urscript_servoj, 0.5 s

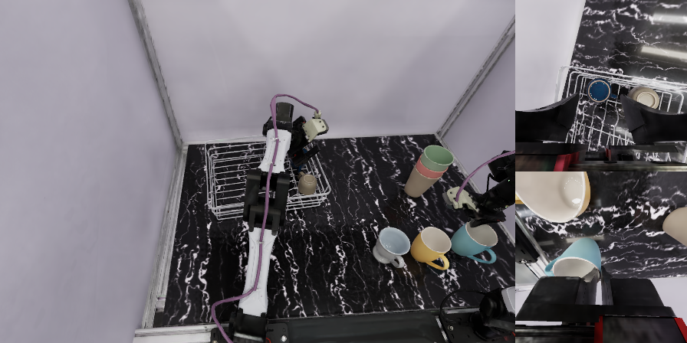R joints -15 90 68 -71 -13 -99, 254 -368 114, 2 22 -97, 99 -10 0, 6. L joints -13 138 128 -41 35 53, 565 96 132, 37 -68 -63, -93 -28 -24, 88. Camera -115 290 836, 64 -3 -77, -5 -100 0
servoj([-0.2594, 1.5626, 1.1841, -1.2475, -0.2205, -1.7268]) # right
rq_move(237) # right
servoj([-0.2313, 2.4171, 2.2369, -0.7073, 0.6158, 0.9232]) # left
rq_move(0) # left

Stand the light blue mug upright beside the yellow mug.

servoj([-0.2565, 1.5904, 1.1401, -1.1785, -0.2122, -1.6782]) # right
rq_move(255) # right
servoj([-0.2647, 2.4946, 2.3242, -0.7183, 0.5125, 0.8849]) # left
rq_move(17) # left
